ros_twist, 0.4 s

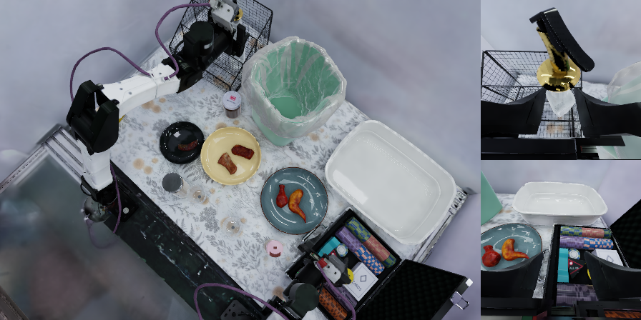R 327 -319 89, 98 -8 -16, -7 -99 11, 91. L 621 291 223, 98 10 -15, 10 -99 1, 57. Camera 188 -95 963, 18 16 -97, 66 -75 0

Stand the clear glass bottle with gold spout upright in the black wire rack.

right_twist: {linear: {x: 0.000, y: 0.000, z: 0.000}, angular: {x: 0.00, y: 0.00, z: 0.00}}
right_gripper: {position: 0.091}
left_twist: {linear: {x: 0.000, y: 0.000, z: 0.001}, angular: {x: 0.00, y: 0.00, z: 0.00}}
left_gripper: {position: 0.033}
